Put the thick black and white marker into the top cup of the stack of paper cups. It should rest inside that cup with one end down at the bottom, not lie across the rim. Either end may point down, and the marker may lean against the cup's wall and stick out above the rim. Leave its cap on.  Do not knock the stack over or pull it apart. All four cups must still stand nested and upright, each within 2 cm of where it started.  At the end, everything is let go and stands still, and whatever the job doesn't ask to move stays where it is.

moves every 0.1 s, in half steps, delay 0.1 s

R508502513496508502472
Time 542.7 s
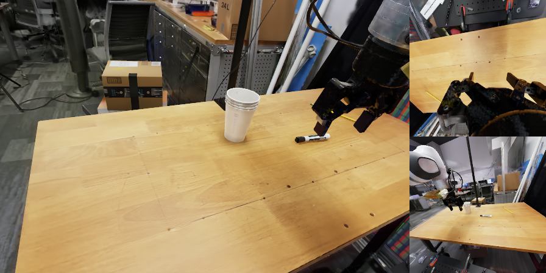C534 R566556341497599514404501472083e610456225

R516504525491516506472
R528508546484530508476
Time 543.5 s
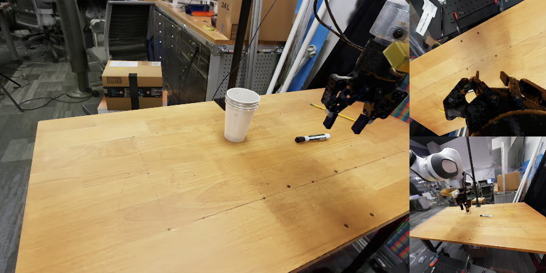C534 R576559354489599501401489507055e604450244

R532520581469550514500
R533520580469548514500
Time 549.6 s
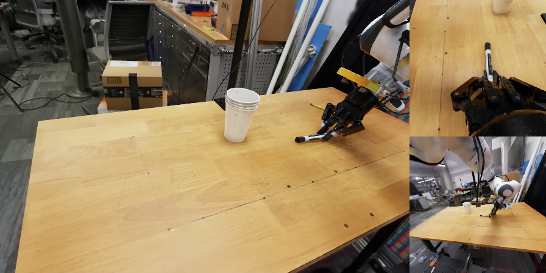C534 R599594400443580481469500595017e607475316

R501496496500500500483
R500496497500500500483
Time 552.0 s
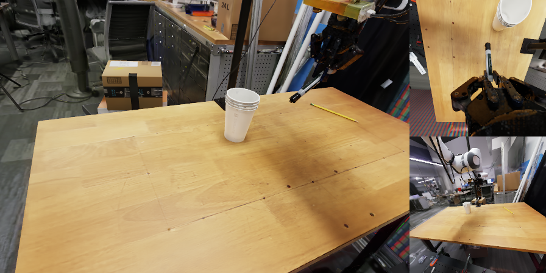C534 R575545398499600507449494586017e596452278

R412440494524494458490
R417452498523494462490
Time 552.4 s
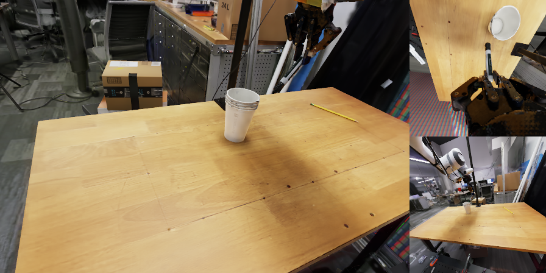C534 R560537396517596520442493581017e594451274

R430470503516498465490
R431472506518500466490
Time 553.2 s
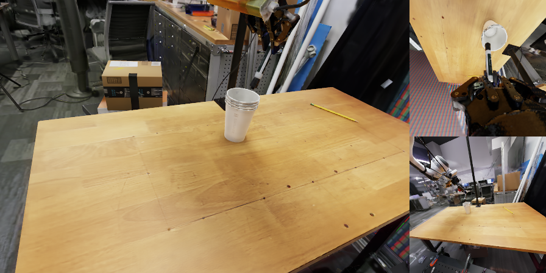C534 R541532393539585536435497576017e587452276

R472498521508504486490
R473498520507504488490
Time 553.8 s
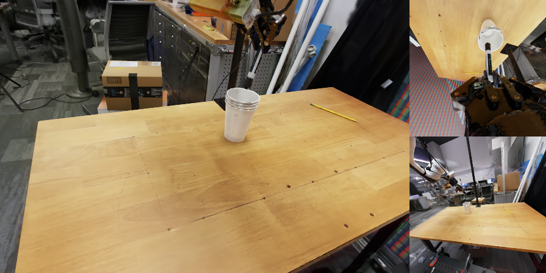C534 R536532393544581539434499575017e584453278

R480498517506504489490
R484498518504504491490
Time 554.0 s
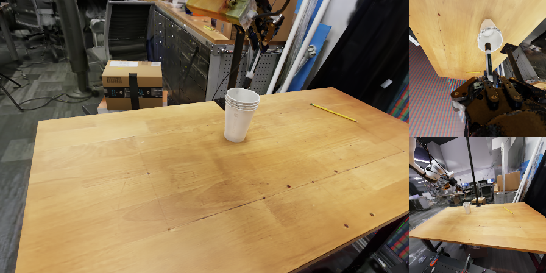C534 R535532393545580540434499575017e583453278

R490498517505506494490
R494498518504506495490
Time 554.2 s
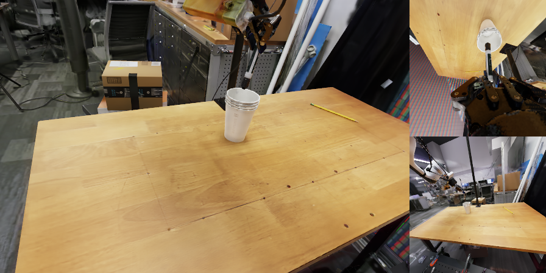C534 R534532393545579541433500574017e582454279

R497498518504506495490
R497498518504506495490
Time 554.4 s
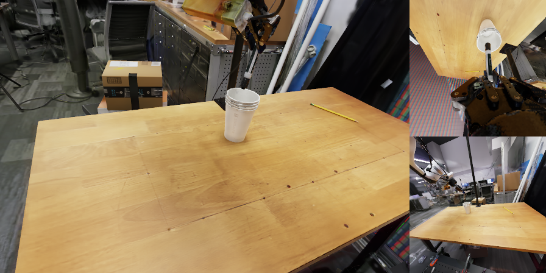C534 R534532393545579541433500575017e582454279

R497498518504506495490
R496500515501506496490
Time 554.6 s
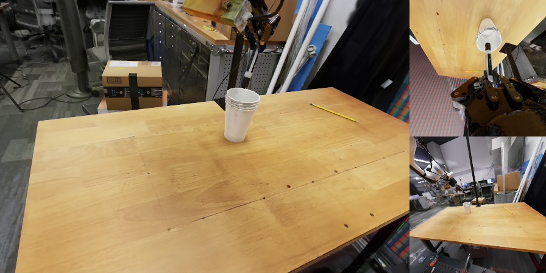C534 R534532394546579541434499575017e582454280

R496500509
R495500506
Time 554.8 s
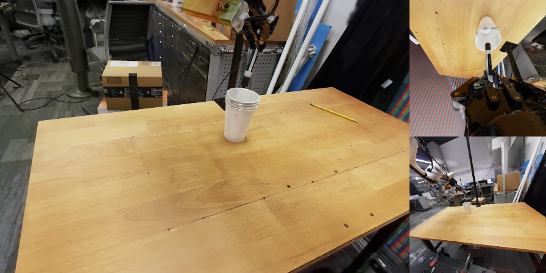C534 R534532395548578540435500576017e581455281

hold
hold
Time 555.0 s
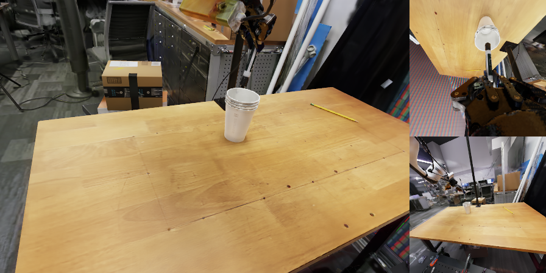C534 R533532396548578540436500577017e580455282

R502498497
R504498495
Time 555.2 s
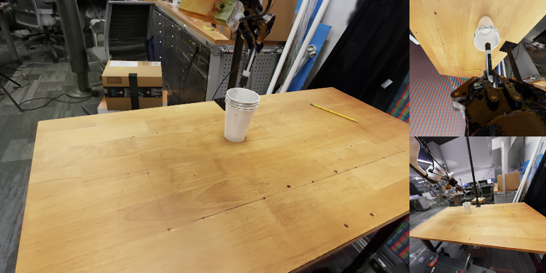C534 R533532396548578540436500577017e580455282

R504498495
R504500495
R502500497
R502500497
R502500497
R502500497
R504530495
R505560496
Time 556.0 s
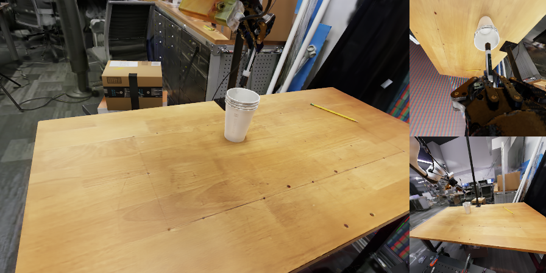C534 R534532396549578540436501577017e580455282

R504566498
R500582503
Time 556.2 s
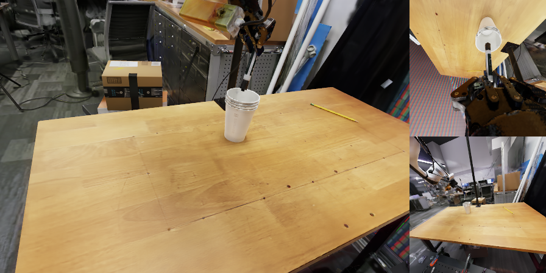C534 R534537394549578539436502577017e580456282

R500588507
R497590510502498504490
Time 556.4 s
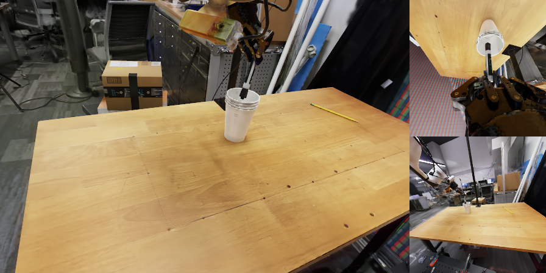C534 R534542394549578539436502577017e579456283

R499574512
R498564513
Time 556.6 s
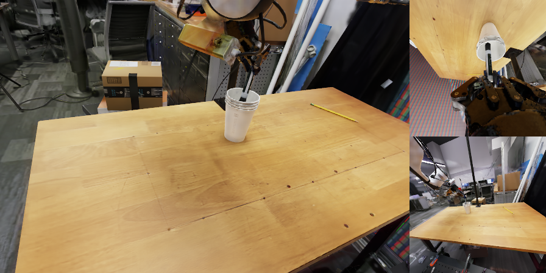C534 R534548394549578539436502577017e578457284

R498554513
R498550513
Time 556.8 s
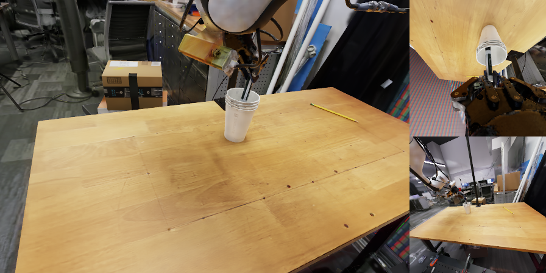C534 R534552394549578539436502577017e577457285

R499546512
R499540512
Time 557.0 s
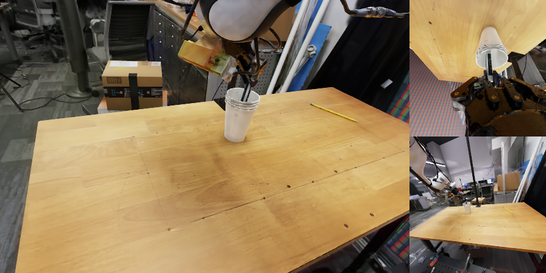C534 R534555394549578539436502577017e577458286

R498534513
R498530513
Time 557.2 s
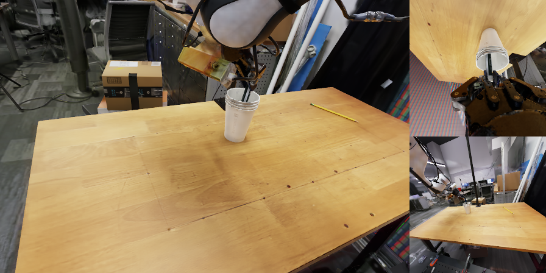C534 R534557394549578539436502577017e577458287

R498530513
R498532513
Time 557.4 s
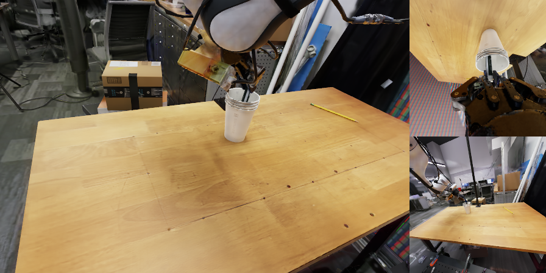C534 R534558394549578539436502577017e576458287

R499530512
R499526512
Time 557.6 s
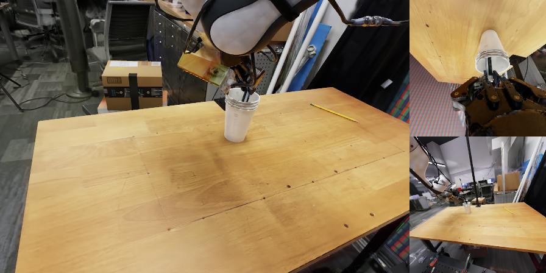C534 R534559394549578539436502577017e576459287

R499520512
R498514513
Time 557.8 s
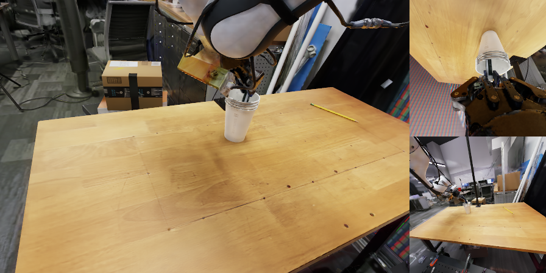C534 R534560394549578539436502577017e576459288

R498512513
R498512513
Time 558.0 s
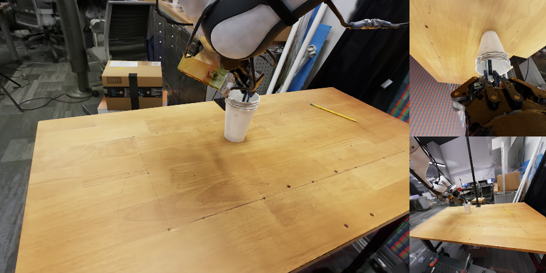C534 R534560394549578540436501577017e576459288

R500512510
R500508507
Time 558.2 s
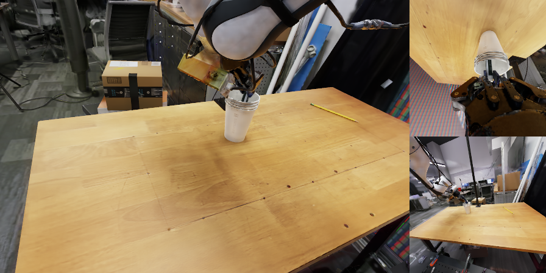C534 R534561395548578540436501576017e576459288

R500504503
hold
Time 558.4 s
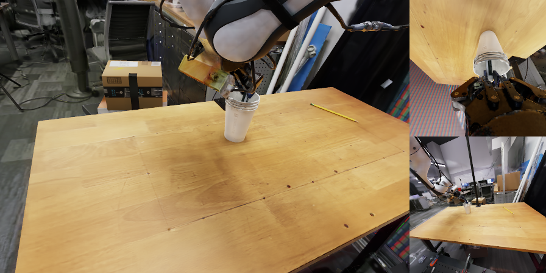C534 R534562395548578540436500576017e576459289

hold
R498498499502500501517
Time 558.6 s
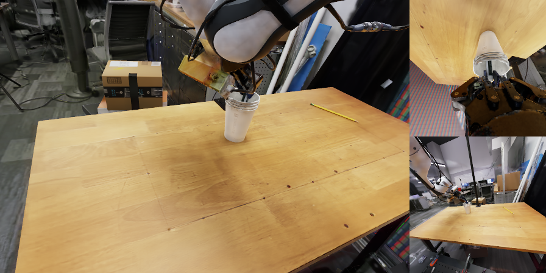C534 R534562395548578540436500576017e576459289

R498498499500500500517
R500498497500500500517
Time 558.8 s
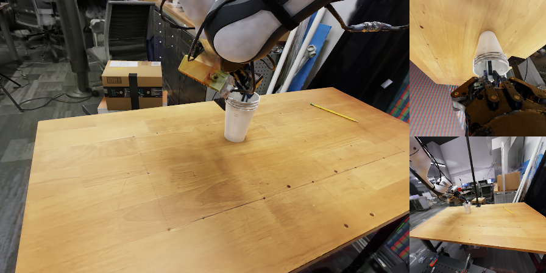C534 R534562396548578540436500576025e576459289

R501498498500500500509
hold
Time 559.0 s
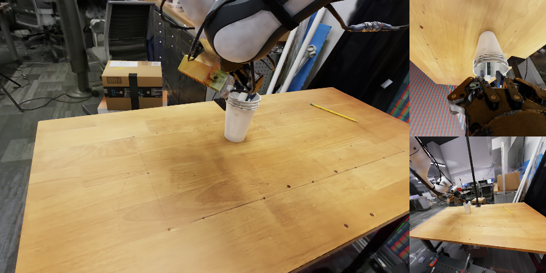C534 R534562396548578540436500576034e576459289

hold
hold
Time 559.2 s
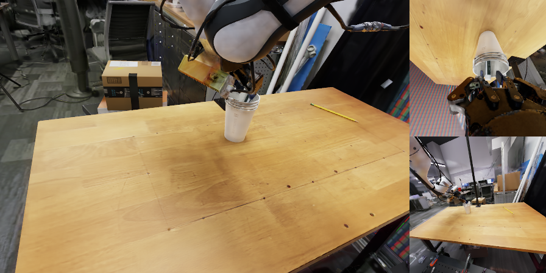C534 R534562396547578540436500576034e576459288

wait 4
R498476496
R495456494
R486418485500500500510
R480388477498500499510
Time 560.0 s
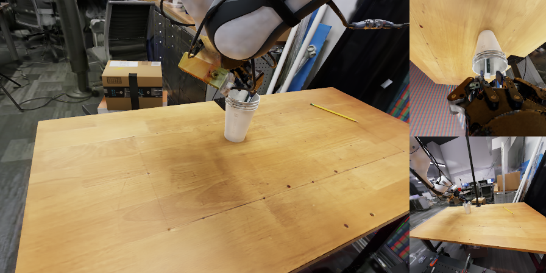C534 R534558396547578542436498577037e577458287

R473374470497498498540
R468374463494498498538
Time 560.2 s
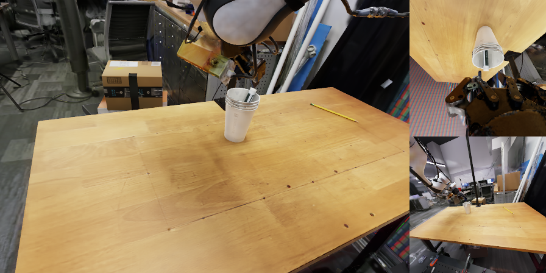C534 R532548395547577543435496576046e578457284

R477416468491500498536
R485458476491500498527
